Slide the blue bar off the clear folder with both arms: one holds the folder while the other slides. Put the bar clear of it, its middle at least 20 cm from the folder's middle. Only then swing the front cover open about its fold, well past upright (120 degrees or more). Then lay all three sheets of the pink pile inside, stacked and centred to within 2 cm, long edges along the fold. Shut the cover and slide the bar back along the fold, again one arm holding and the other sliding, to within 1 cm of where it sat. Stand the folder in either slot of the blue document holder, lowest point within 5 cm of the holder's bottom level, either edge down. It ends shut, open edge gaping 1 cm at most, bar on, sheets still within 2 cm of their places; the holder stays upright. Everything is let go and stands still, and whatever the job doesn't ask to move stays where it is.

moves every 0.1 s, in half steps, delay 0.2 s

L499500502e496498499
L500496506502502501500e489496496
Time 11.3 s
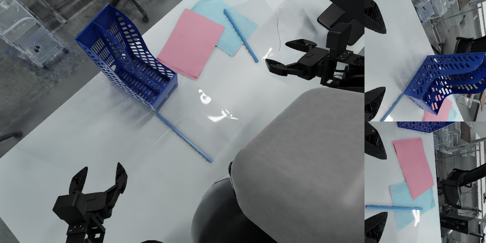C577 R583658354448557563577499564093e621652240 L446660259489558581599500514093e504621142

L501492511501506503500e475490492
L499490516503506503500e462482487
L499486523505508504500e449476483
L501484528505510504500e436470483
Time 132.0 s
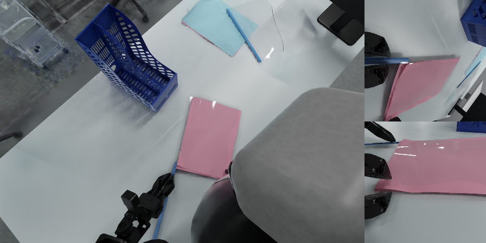C577 R552711250429569512568572487023e654609208 L497709246547552571587459473012e441605160

R506500500 L499496502512498534490
R506502502 L499498502511498535490
R508502503 L499498502511498535490
R508502503 L499498502508498520490
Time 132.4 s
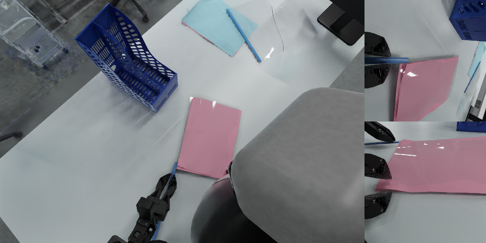C577 R552711249429569512568572487023e654608208 L497709246533556576594486470012e442605158

R506502502
L495500503
L495500503
L495498503
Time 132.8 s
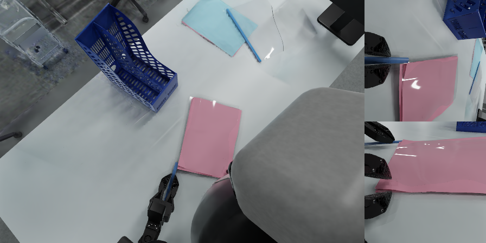C577 R553711250429569512568572487023e654608208 L498709246528556578595495470012e444606156

L495498503
L495500503
L497500503
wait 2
R498500499
R496500501 L500502500499500502490
R493500502
R491498501 L502500501501500503490
R490498499 L504500501
R490498499 L504502499501500504490
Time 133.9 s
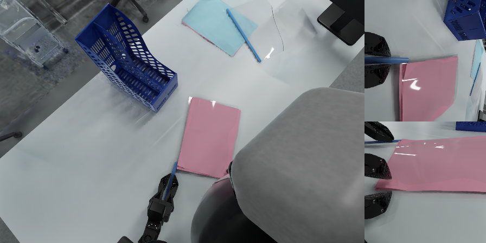C577 R553712250430570512569572487023e654608208 L497709246527556578595496470012e444606156

R489498501 L505502497
R489498501 L509500499
R491496501 L507500498
R492496499 L508498496
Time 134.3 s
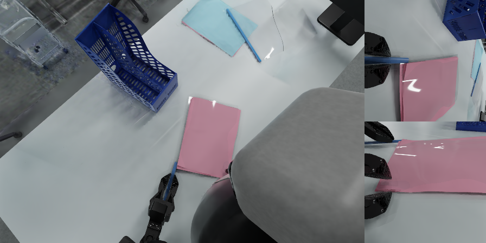C577 R552712250430570512569571487023e654609208 L497710246525557578596498471012e445606156

R494496500 L509498497
R494496500 L509498497
R494498500 L508500496
R494498500 L508500496
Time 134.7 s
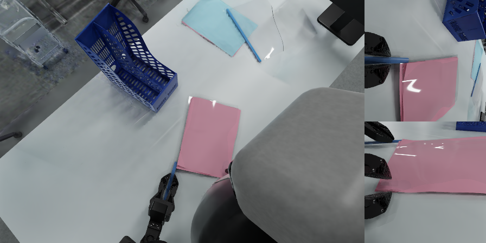C577 R552712250430570512569571487023e654609208 L497709247525557579596499471012e445606156

R494496500 L507500498
R494496500 L505500497
R494498500 L510500495
R494498500 L515500494
R494496500 L516500495
R494496500 L521498494
R494498500 L521498494
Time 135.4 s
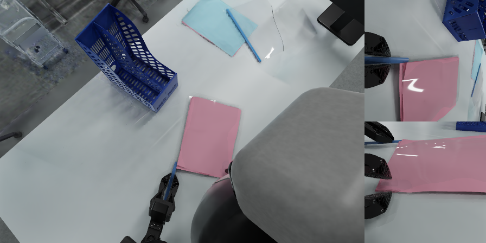C577 R552712250430570512569571487023e654609208 L498710246524557579596499471012e446607155

R494498500 L521498494
R494496500 L519498494
R494496500 L516498495
R494498500 L515498494
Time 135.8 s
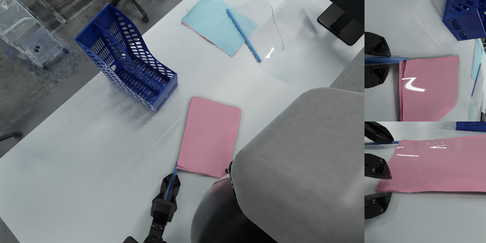C577 R552712250430570512569571487023e654609208 L499710246524557579596500472012e447607155

R494498500 L515498494
R494496500 L515498494
R494496500 L515498494
R494498500 L515498494
R494498500 L515498494
R501496498 L515498494
R509496497 L515498494
R514496496 L508504496
R515496499 L498510499
R527472501499498502507 L491514501
R540450501500498500507 L486512504
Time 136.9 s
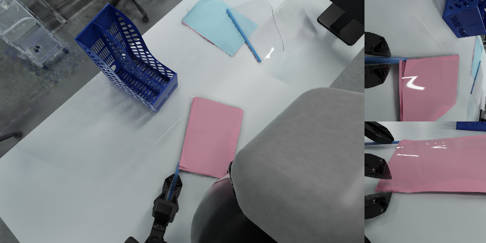C577 R555711250429570512568572487023e657604209 L501710246526557578595498470012e447608154

R542442501502498501505 L484512505
R518462515511488499508 L487508500501498503514
R498480531520478498507 L489504494501498503513
R482488540523476501511 L484492467499498502511
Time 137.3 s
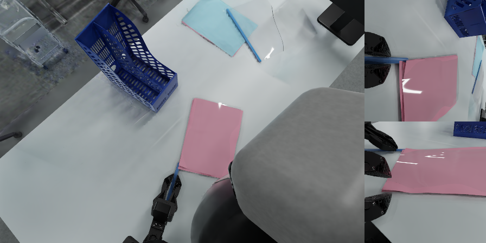C577 R561703251429570511569572492029e661599212 L500712246526556578595498470012e447608155

R478494539521480501508 L477482444497498501505
R478498535519480500505e500532519 L475480430
R478498533519480500508e498532518 L474490428
R479496537521482501507 L475500424
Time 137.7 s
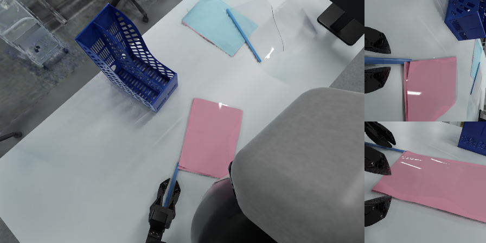C577 R558702257428569510569571513039e663602217 L497708238525556579596498471024e444603155

R477496537518482502505 L472506421
R483496520512488502500 L479506449
R484498522513488500506 L479506449
R480498521515484501506 L476500439
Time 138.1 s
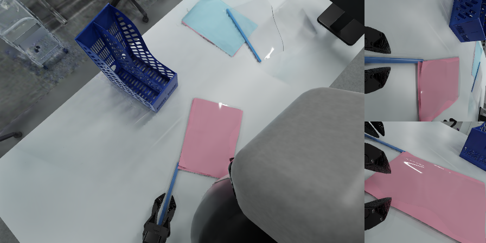C577 R554702264427567510567568531046e664608223 L493707224525556579596498471024e442598156

R478498533519480500505 L471506423
R485498518510486501500 L480506447
R485500520510488501507 L480506447
R483502524515484499506 L476502439
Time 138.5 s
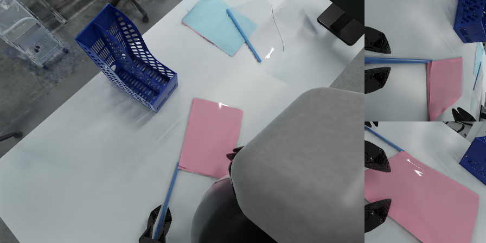C577 R551701269426566509563565543050e664612228 L489707214525557578595498470024e442597155

R479500531519480500505 L471506423
R485498518512486502500 L480506447
R487500519511488499507 L480508447
R484502522515484499506 L476504439
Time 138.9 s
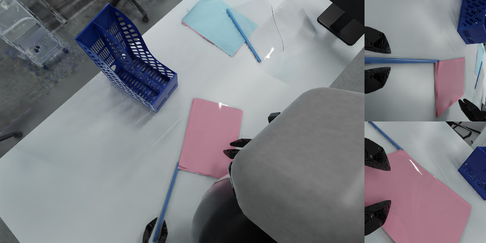C577 R549701274425566508558559556056e664616234 L486707203525557578595498470024e445597152

R478500533519482500505 L470508425
R485502518510488501500 L478506453
R483500526515482501507 L488506479
R477502537523474499506 L494502498
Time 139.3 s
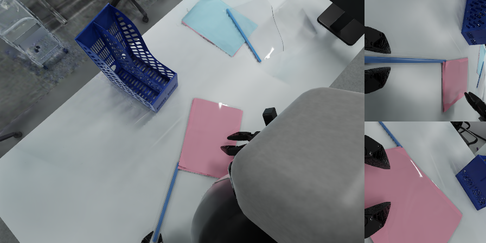C577 R545701279424565507552553567062e663620241 L483707191525557578596498471024e448598149

R470500551530472499511e485532552 L494502500
R469502549528470499508e481532551 L493502502
R469500549528470499511 L494502500
R470498551530472499508 L496502501
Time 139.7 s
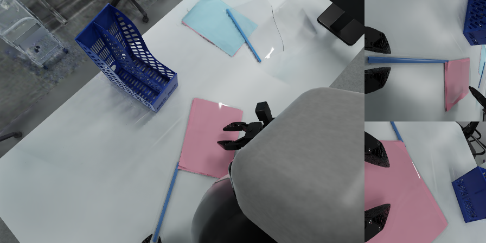C577 R541702286424565504538539584071e661624250 L482707191525557578596498471024e449598149

R470500547528472499511
R470502547528470499508
R470502551528470499511
R470502551528472499508
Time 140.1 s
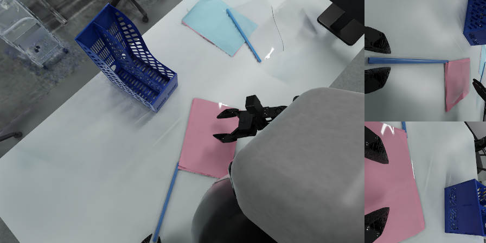C577 R534702298424565501517518597084e657629262 L482707191525557578596498471024e449598149

R467514554519480500507
R465526554509488499500
R469526549504494499500
R471520541
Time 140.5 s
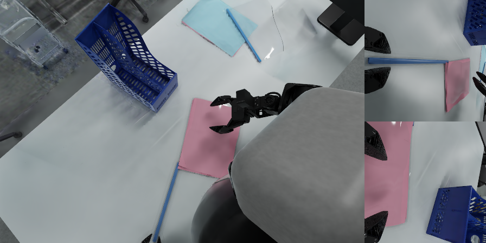C577 R529704307424565499505507600091e652632270 L482707191525557578596498471024e449598149

R477522532e466526506
R480520527e470524502
R482514521
R487512519
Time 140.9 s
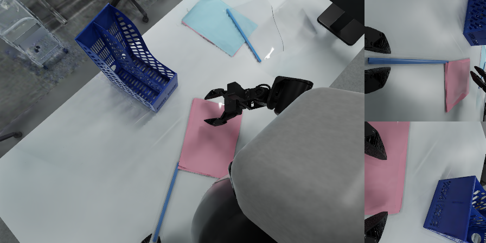C577 R525709314424565499503506600091e645637273 L482707191525557578596498471024e449598149

R488510511
R491508508
R492506506
R494506506
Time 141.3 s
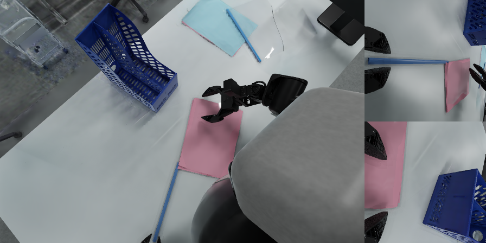C577 R523710317424565499504505600091e642639274 L482708191525557578596498471024e449598149

R494506506
R494506506
R492506504
R496504501
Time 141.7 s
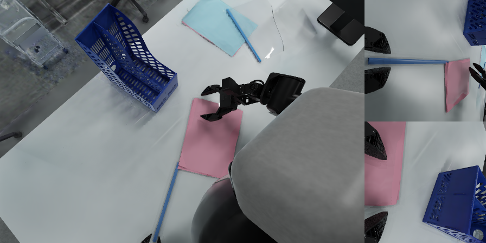C577 R522711319424565499504505600091e641640275 L482708191525557578596498471024e449598149

hold
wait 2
R495504496 L501502498
R494506494500498500500 L501506498
R492506491 L501508498
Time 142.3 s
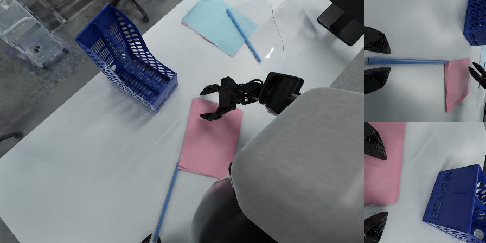C577 R521712319424565499504505600091e640641275 L482708191525557578596499471024e449599149

R494506494500496500500 L501506498
R497506497 L501506496
R500506500 L503508497
R501506498 L503510497
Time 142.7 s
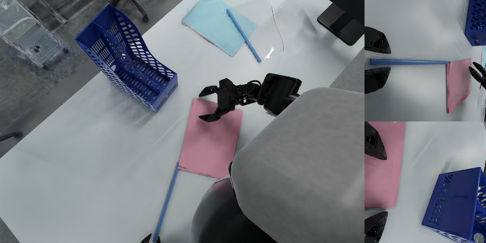C577 R520713318424565498502505600091e639641275 L481709191525557578596499471024e450600148

R499504497 L501510496
R499506497 L501510496
R499506497 L501508496
R500506500 L503504499
